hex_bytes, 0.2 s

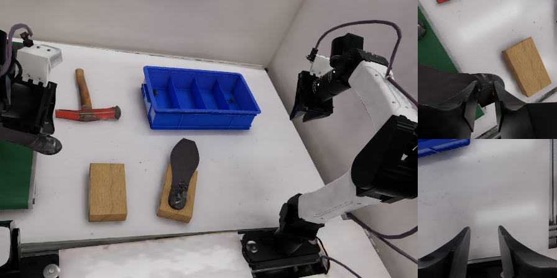R 414 510 667, -5 88 48, 100 0 10, 36. L -168 539 476, 31 68 66, 95 -19 -25, 19. Camera 715, 22 69 69, 95 -30 0

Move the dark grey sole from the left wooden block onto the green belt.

80080080080080080095684A71381594E84F6D9FFF
